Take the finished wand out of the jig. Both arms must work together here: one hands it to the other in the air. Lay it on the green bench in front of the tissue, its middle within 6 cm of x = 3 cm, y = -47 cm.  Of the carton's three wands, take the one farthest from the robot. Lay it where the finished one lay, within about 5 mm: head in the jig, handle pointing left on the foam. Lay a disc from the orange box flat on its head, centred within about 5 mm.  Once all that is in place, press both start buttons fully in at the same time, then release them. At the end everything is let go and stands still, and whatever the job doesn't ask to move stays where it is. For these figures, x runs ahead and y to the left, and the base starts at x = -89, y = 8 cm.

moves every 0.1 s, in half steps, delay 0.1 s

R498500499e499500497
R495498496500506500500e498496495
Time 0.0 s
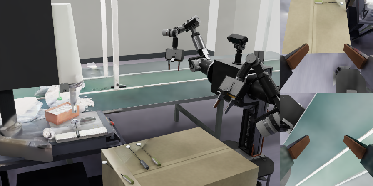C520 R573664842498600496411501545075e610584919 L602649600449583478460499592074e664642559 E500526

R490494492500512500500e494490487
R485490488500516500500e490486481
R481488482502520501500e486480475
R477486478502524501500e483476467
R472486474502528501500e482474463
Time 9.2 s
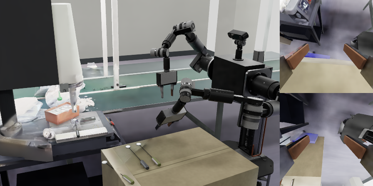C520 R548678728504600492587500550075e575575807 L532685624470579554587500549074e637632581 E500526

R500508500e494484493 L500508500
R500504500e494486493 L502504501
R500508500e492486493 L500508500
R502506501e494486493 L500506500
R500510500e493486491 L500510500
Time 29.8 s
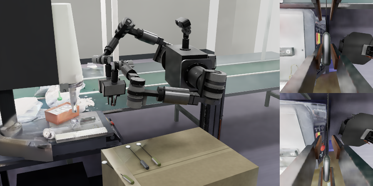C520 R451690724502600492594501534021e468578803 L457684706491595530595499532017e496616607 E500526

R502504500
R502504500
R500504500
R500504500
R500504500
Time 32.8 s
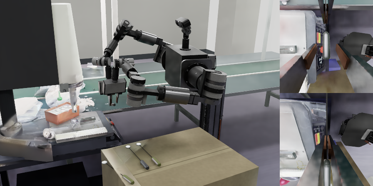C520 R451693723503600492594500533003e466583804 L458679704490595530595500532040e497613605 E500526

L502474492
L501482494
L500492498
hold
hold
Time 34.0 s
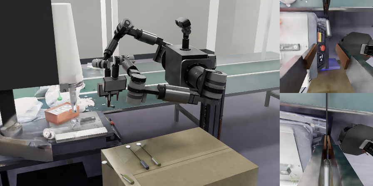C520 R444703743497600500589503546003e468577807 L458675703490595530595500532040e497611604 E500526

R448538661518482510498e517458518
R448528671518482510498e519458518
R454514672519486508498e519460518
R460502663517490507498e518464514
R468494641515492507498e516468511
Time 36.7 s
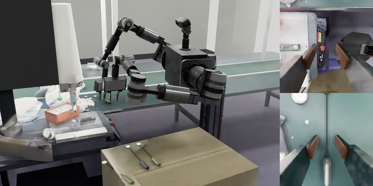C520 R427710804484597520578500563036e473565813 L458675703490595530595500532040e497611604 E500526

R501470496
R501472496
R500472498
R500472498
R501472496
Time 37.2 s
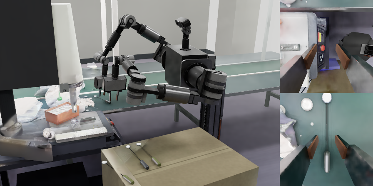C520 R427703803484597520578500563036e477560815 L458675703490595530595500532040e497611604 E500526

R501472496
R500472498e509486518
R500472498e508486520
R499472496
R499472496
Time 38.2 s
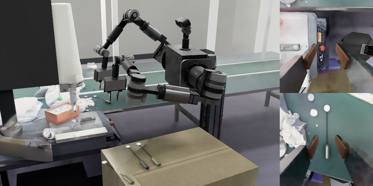C520 R428689802484597520578500563036e483552819 L458675703490595530595500532040e497611603 E500526

hold
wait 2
L494498489e501496496
L474494458498498502500e503494476
L449492415495496503500e508492451
L433490373495494503500e515488425
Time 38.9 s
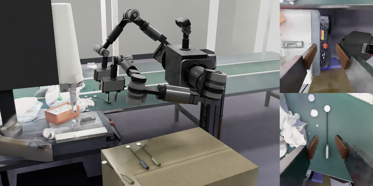C520 R428689802484597520578500562036e483552820 L452674693488595528594502533040e499610596 E500526

L423486332493492503500e525486405
L421484297493490503500e536486389
L433482269493488503500e549488375
L450482242494486501500e564490368
L472484224498486500500e579492365
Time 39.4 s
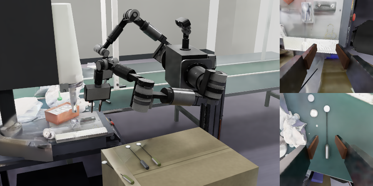C520 R428689802484597520578500562036e483552820 L434670635484597520591506541040e511607567 E500526

L502486217500488500500e595496366
L532492217500488498500e606502374
L559498226504488499500e616508384
L584504243506488499500e624514395
L604512263508488500500e627520410
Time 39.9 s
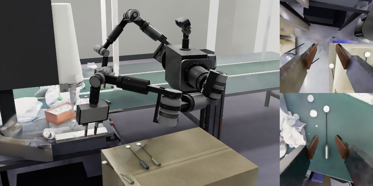C520 R428689802484597520578500562036e483552820 L445670559484597521587504549040e539609535 E500526

L617518292510490500500e626524424
L623522324510492502500e619526441
L619526356509492504500e613526454
L612526385510494502500e596524467
L594522414510496502500e578522478
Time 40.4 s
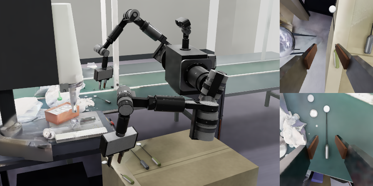C520 R428689802484597520578500562036e483552820 L478676513481594528584501555040e569615519 E500526

L568518442506496503500e558516487
L539510469e534510492
L512502490e511502498
hold
hold
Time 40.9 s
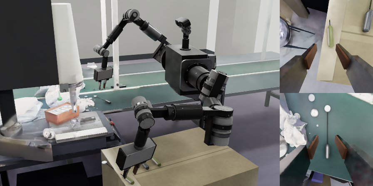C520 R428689801484597520578500563036e483552819 L488679505479593530582500557040e580618516 E500526

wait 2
L501508506502498500500
L499516514500496500500
L499518514
L500516512500498498500
L500516512
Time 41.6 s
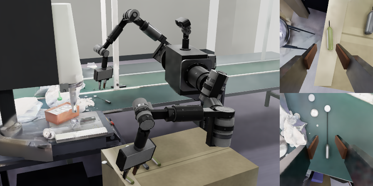C520 R428689801484597520578500563036e483552820 L488682508478593530581500558040e581619516 E500526

L500514510498498500500
L500512510
L500510510500498498500
L501508506
L499508506498498500500
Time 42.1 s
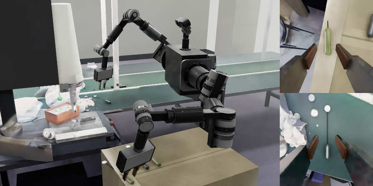C520 R428689801484597520578500563036e483552820 L487685511479593529580500559040e582620516 E500526

L499506506
L501506504
L499508504
L499508504
L500506502
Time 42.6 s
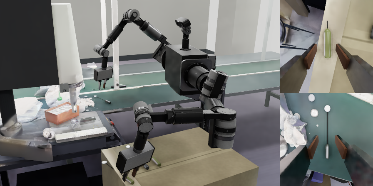C520 R428689801484597520578500563036e483552820 L487688512478594528580501560040e583621516 E500526

L500504502
L500504502
L500504502
L500504502
L500504502500498500500
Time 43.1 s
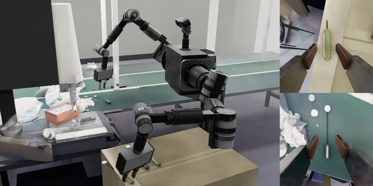C520 R428689801484597520578500563036e483552820 L487689512478594528580501560040e583621516 E500526

L500504502
L500504502
L500504502
L500502502
L500502502
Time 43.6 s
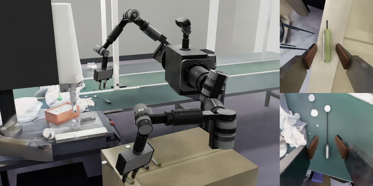C520 R428689801484597520578500563036e483552820 L487690513478593528580501560040e583621516 E500526

L500504502
L500504502
L502502502
hold
hold
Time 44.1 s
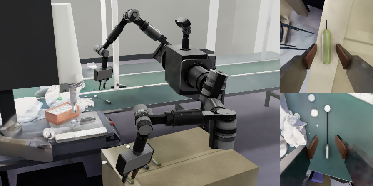C520 R428689802484597520578500563036e483552820 L487691513478593528580501560040e583622516 E500526

hold
hold
L500500500500498498460
L500500500500498498460
L500500500500500500484
L500500500500500500484
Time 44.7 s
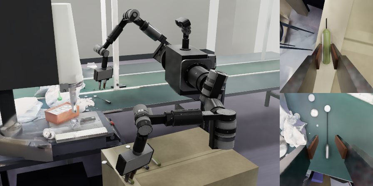C520 R428689802484597520578500563036e483552820 L487691513478594528579500561017e583621516 E500526

L500498500500500500484
L500486500
L500476500
L498472500
L498470500
L498478500
L498480500
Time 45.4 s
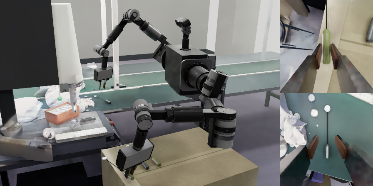C520 R428689802484597520578500563036e483552820 L487685513479594528579500561017e583620516 E500526

L500474500
L500470500
L498470500
L498480500
L498492500
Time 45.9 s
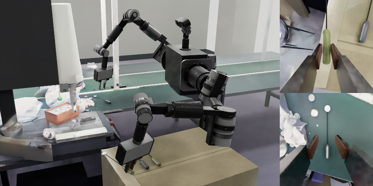C520 R428689802484597520578500563036e483552820 L487678513479594528579500561017e582618516 E500526

hold
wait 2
L491496504e491496502
L464494517498504500490e466490506
L428492537496508501490e432482515
L396492563496510501490e403478526
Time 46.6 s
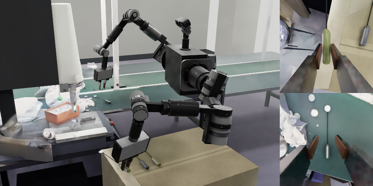C520 R428689801484597520578500563036e483552819 L478677517479594527581502559017e572616519 E500526

L372494589498512502490e378478539
L356502618498514502490e360484556
L350512650498518500490e350492576
L353524679502520500490e347502594
L364534703504520503490e358512609
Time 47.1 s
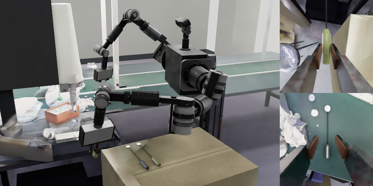C520 R428689801484597520578500563036e483552819 L438679553481594529588504546017e537614536 E500526

L383540720506520501490e370520621
L407546726506518499490e385528628
L430548723508516500490e406532626
L452544705508516500490e426532618
L473536672509512498490e448528602
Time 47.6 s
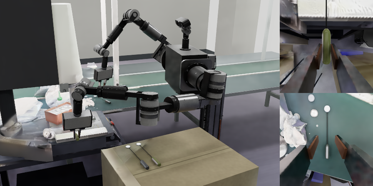C520 R428689802484597520578500562036e483552820 L414690613486591538595502531017e508620566 E500526

L487528630507508497490e465522577
L494516574e481512543
L499506526e495504513
hold
hold
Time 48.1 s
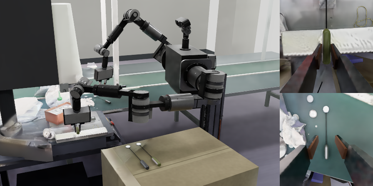C520 R428689803484597520578500562036e483552820 L411694632488590541596500527017e501624580 E500526

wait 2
L500510498
L503522496
L505520497502498500490
L502514498
L500512500
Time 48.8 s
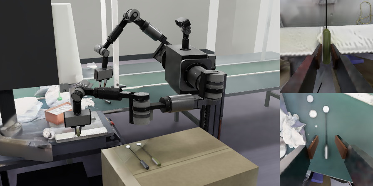C520 R428689803484597520578500562036e483552820 L412699632488590542596500529017e501626579 E500526

L500506500498500500518
L500500500498502500518
L500498500500500500507
hold
hold
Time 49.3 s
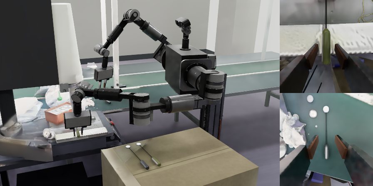C520 R428689803484597520578500562036e483552820 L412700632488590541596500528035e502626579 E500526

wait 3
L503490493
L505482485
L505478483
L507478483
L507478485
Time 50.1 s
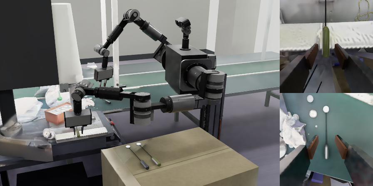C520 R428689803484597520578500562036e483552820 L413696628488590541596500528035e503624576 E500526

L504476489
L504474489
L506474489
L506474489
L503484494
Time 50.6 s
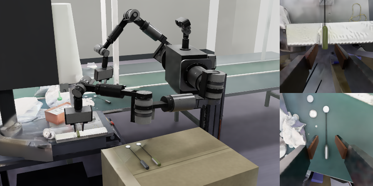C520 R428689803484597520578500562036e483552820 L415689625488590541596500528035e504621572 E500526

L503484496
L505478493
L506474491
L506474491
L505474493
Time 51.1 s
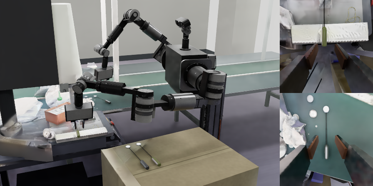C520 R428689803484597520578500562036e483552820 L416684623488590541596500528035e506618570 E500526

L505476493
L503486496
L500496500
hold
hold
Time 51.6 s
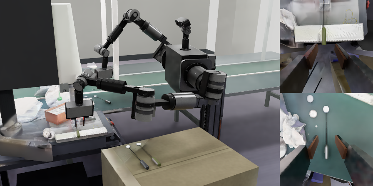C520 R428689803484597520578500562036e483553820 L417681622488590541596500528035e506616569 E500526

R494498497500498502500e498500500
R480500486501490504500e495506495
R461504468502478509500e488514488
R444508451504468513500e483520481
R433506434505462515500e478528476
R424506416506454520500e477532471
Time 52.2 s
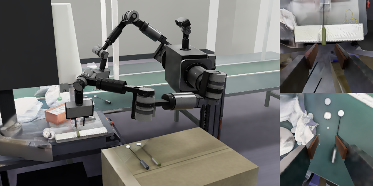C520 R416690792469594518561505579036e480557816 L417681622488590541596500529035e506616569 E500526

R419504399506450523500e475538469
R418500383506448523500e474542467
R421496367503446525500e475546463
R429492358503446527500e476546463
R438488354505448527500e478548463
